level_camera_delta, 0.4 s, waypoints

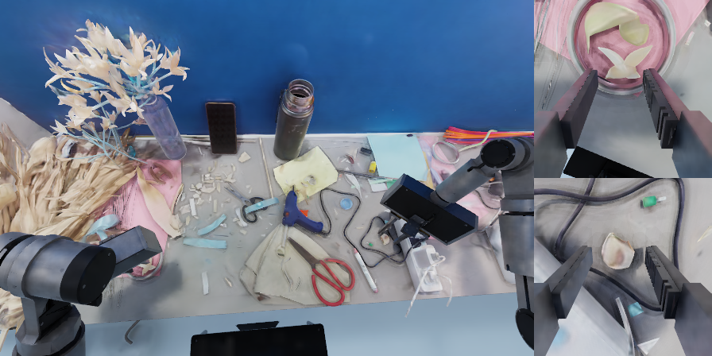R 361 591 129, -12 97 -22, -79 4 61, 37. L -256 563 49, -5 100 7, 85 1 53, 30. Camera 622, 5 90 44, 100 -6 0

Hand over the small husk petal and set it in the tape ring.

R501518498500495501501 L500500500500500500499
